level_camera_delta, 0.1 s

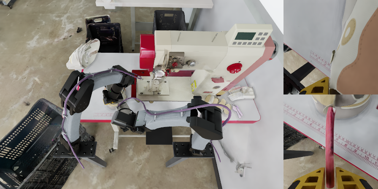R -73 787 299, -33 82 46, 84 3 53, 10. L -178 798 406, -45 88 -14, 81 47 35, 10. Camera 862, 2 86 50, 100 -2 0

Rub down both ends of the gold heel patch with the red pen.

R510494496502504496490 L500500500500500500490
